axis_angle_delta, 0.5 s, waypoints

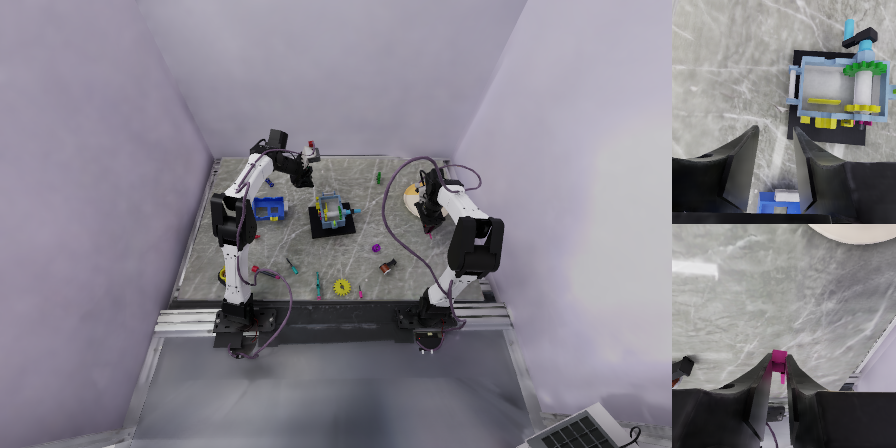R 304 -349 90, 17 -10 -98, 14 -98 13, 15. L 475 89 175, 19 -78 -60, -98 -21 -5, 36. Camera -196 22 937, 53 -3 -85, -2 -100 2

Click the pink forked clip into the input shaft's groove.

right position: 0.1 6.0 6.0; rotation: -0.43 -0.86 0.28 16.6; gripper: 0.0
left position: -2.0 2.0 -5.8; rotation: -0.26 0.32 -0.91 7.3; gripper: 3.6
